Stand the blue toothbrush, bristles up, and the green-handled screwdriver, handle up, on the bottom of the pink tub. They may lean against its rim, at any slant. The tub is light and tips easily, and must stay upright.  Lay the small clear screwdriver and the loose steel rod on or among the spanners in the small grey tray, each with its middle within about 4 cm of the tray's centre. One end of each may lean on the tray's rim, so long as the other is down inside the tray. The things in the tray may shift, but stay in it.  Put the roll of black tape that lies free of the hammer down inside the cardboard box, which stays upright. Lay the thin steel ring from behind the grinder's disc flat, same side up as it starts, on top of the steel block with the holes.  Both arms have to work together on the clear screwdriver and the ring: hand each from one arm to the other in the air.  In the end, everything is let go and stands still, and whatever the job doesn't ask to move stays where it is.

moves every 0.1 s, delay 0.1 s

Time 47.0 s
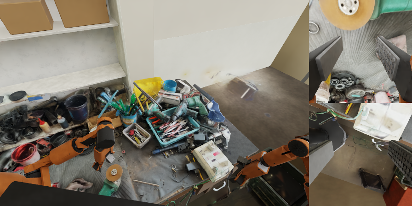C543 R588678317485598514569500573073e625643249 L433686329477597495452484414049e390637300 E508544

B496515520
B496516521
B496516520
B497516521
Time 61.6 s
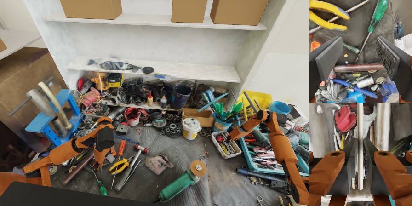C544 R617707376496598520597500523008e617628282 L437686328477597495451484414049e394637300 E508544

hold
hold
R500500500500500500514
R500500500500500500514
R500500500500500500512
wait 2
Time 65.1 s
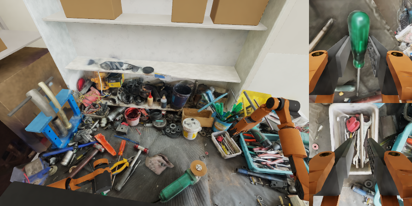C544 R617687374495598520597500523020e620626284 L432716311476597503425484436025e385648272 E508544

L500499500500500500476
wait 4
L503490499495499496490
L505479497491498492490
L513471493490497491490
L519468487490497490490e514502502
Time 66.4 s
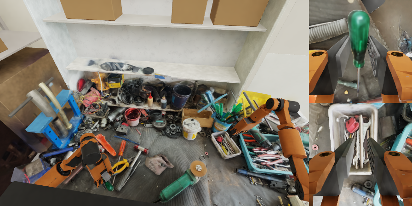C544 R616687375495598520597500523020e620624283 L444695312506599487435494424025e396647272 E508544

L524455536505476480490e692468458
R500503500e497488497 L520458534503473478490e637458489
R500507500 L514459540502469475490e559458508
R500506500 L504460550504471476490
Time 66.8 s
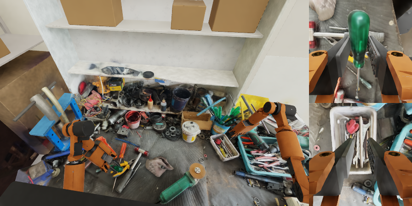C543 R616690379495598520598500522020e618623286 L452683333538593500466514407025e439643268 E508544

R500505499 L498462553505473477490
R500507500 L499463554505473477490
R500508499 L498464554505473477490
R500505500 L497465553505473478490e496500503
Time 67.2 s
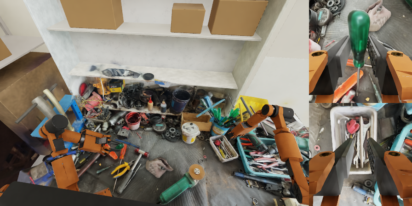C544 R619697376495598520597500523020e621627283 L455673352561574528515524404025e448641272 E508544

R500503500 L493469551503473479490e497502496
L489474548503473479490
L485480546501472479490
L483485544499472479490e494507480
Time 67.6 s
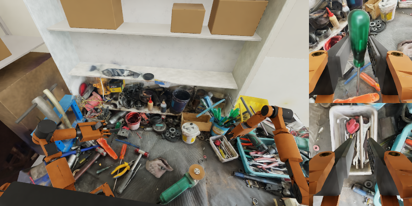C544 R619698376495598520597500523020e621627283 L451660374563552558559516421025e448641271 E508544

L480488543499472480490e491510476
L479489543499471480490
L480490543498471480490
L481490543498472480490e493505486
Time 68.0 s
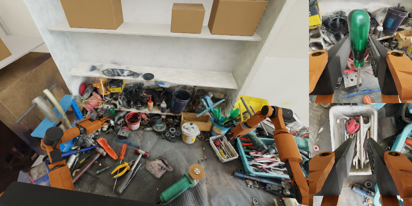C544 R619698377495598520597500523020e621627283 L442655393546536581589490455025e446644264 E508544

L483495547497473481490e493503499
L485501550495474482490
L490505556493476483490
L493509560491477484490e503487545
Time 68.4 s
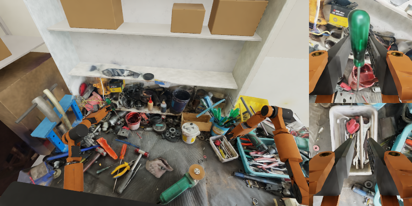C544 R619698377495598520597500523020e621627283 L435656413520533592591459495025e446644265 E508544

L498512548493482488490e501488539
L501516536495488493490
L506524519497493496490
L510528507498497498490e498500503
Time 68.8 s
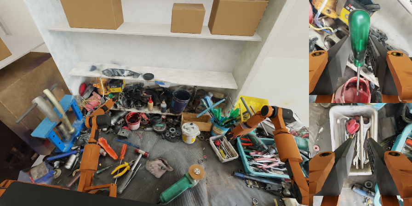C544 R619698376495598520597500523020e621627283 L434663431504540592581445521025e448639279 E508544

L512533501
L512535498
L513535497
L513535497e498501498
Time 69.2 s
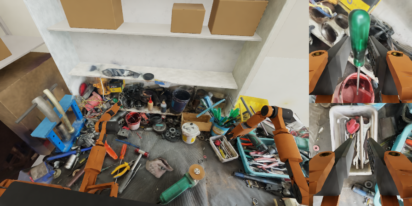C544 R619698376495598520597500523020e621627283 L440676432503541591580444523025e448639279 E508544

L510525498
L507517499
L503508500
hold
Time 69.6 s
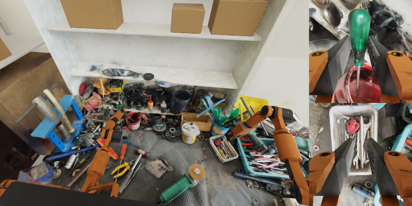C544 R619698376495598520597500523020e621627283 L443688430503542591580444524025e448639279 E508544

hold
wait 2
L500501500
L501502500
L502503500
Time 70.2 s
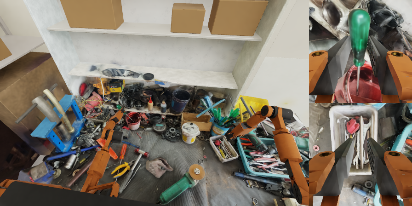C544 R619698376495598520597500523020e621627283 L443688431503542591580444523025e448639279 E508544

L502504499
L501503500
L501503500
L501503500e496502499
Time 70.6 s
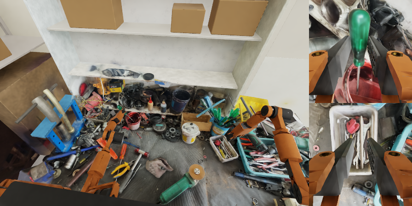C544 R619698376495598520597500523020e621627283 L444690431503542591580444523025e448639279 E508544

L502504499e496502499
L501503499
L502503500
L502503500
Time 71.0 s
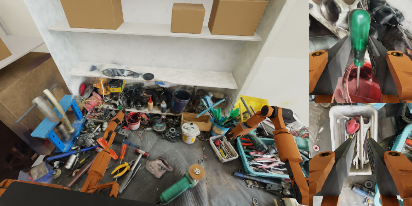C544 R619698376495598520597500523020e621627283 L445691431503541591580444523025e448639279 E508544

L502502500
L501502500
L500500500
L500500500
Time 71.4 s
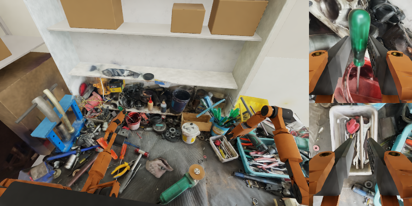C544 R619698376495598520597500523020e621627283 L445692431503541591580444523025e449638280 E508544

hold
hold
L500500500500500500538
L500500500500500500538
L500500500500500500535
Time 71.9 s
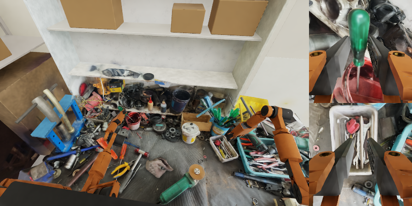C544 R619698376495598520597500523020e621627283 L445692431503542591579444523036e449638280 E508544

L500499500500500500516
hold
hold
hold
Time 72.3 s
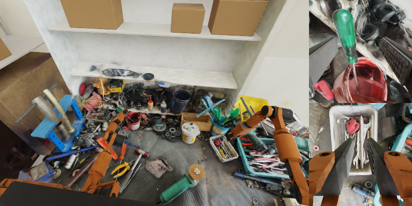C544 R619698376495598520597500523020e621627283 L445692431503542591579444523061e448639279 E508544

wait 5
L500495489
L499490478
L499487461499502501500
L499483451499503502500
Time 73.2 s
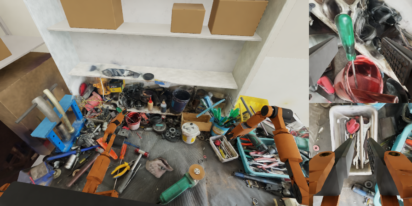C544 R619698376495598520597500523020e621627283 L445688425503541591580444523061e444642273 E508544

L504494460496512509500e433526469
L506503474494520516500e403522496
L504508482493525521494
L507510486492527521494
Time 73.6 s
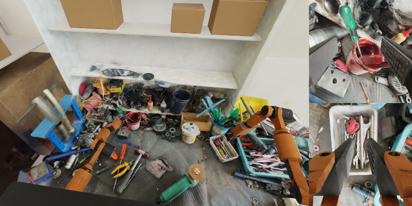C544 R619698377495598520597500523020e621627283 L447686410514549586591459508061e418650264 E508544

L506508488492527521492
L505508489492527522500
L506508489492527522495
L505507490492527521500
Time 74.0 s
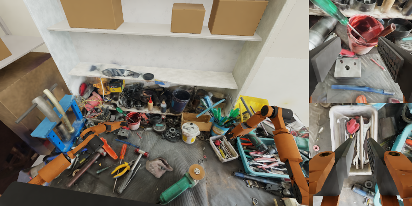C544 R619698377495598520597500523020e621627283 L451690404529566570595489471053e386643281 E508544

L505507490492527521494
L505507491492527521500
L506506491492527521494
L506505491493526521500
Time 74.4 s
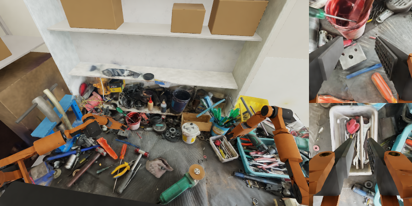C544 R619698376495598520597500523020e621627283 L454694399530583548575510435046e376627303 E508544

L507505490493526521494e525476537
L508506490492527521500e536483531
L510506489491526521494
L509506490492526521500
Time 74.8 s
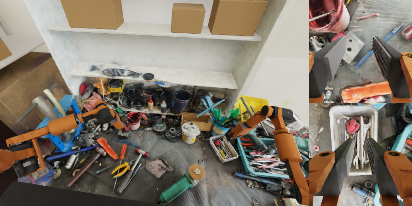C544 R619698376495598520597500523020e621627283 L456698394516595527537520409039e386616319 E508544

L509505491492527520494e552490518
L509506490492527521500e557496511
L511508488492525520494
L510508489493525520500
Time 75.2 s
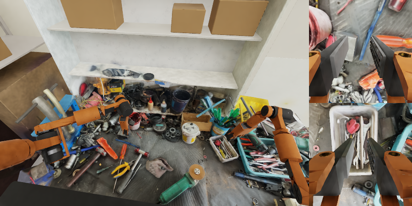C544 R619698376495598520597500523020e621627283 L459702390493599512492512401032e407611327 E508544

L509519491495520515500e553502495
L509532491496514511500e550512485
L508542489497506505500
L508543492
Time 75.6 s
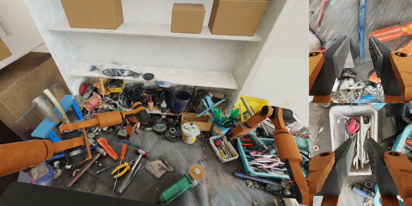C544 R619698376495598520597500523020e621627283 L462712386476597509465500406029e428611326 E508544

L504531495
L504519496e519506489
L502509499e511506491
L502503498
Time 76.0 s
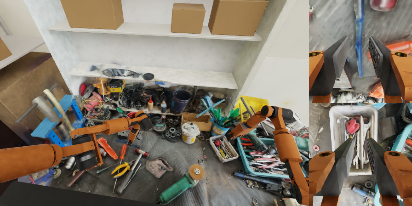C544 R619698376495598520597500523020e621627283 L463723385476597509464500407029e438613322 E508544

hold
hold
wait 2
L500501500
L500503500
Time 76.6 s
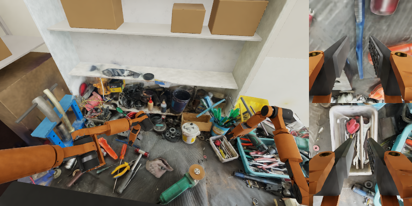C544 R619698376495598520597500523020e621627283 L463724384476597509464500407029e439613321 E508544

L500504500
L500504500
L500502500
L500502500
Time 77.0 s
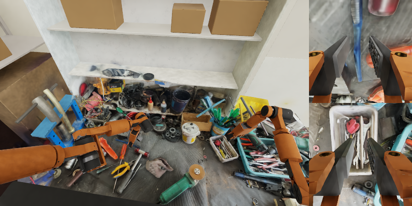C544 R619698376495598520597500523020e621627283 L463726384476597508465499407029e440613321 E508544

L500504500
L501504500
L501503500
L500503500e504501497
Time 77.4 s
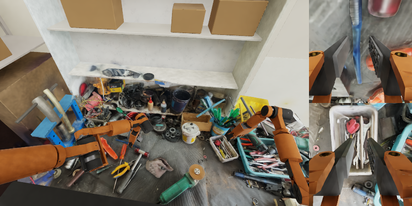C544 R619698376495598520597500523020e621627283 L463728384476597508465499407029e442612321 E508544

L500503500e504501497
L501503499
L501503499
L500503500
